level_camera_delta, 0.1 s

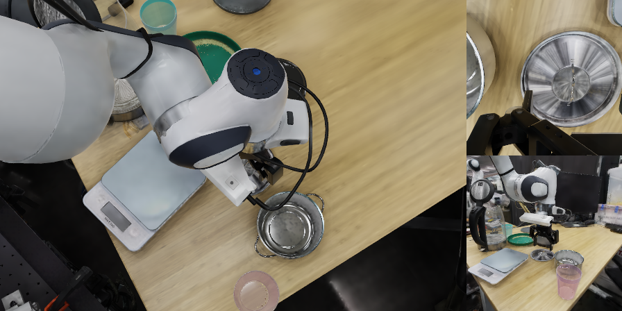R 24 820 275, -1 100 1, -70 -1 71, 88. Camera 861, 0 94 33, 100 0 0

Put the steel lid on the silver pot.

R498514499500500500500
